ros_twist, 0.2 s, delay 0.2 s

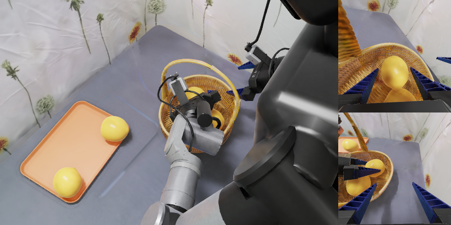R 238 -229 103, 80 10 -59, 13 -99 1, 103. L 320 -127 56, 41 -71 -57, -58 -69 44, 94. Camera 42 450 968, 29 -45 -84, -84 -55 0

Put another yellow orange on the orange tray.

right_twist: {linear: {x: 0.000, y: 0.000, z: 0.000}, angular: {x: 0.00, y: 0.00, z: 0.00}}
right_gripper: {position: 0.103}
left_twist: {linear: {x: -0.001, y: 0.003, z: 0.002}, angular: {x: 0.02, y: -0.01, z: 0.02}}
left_gripper: {position: 0.058}
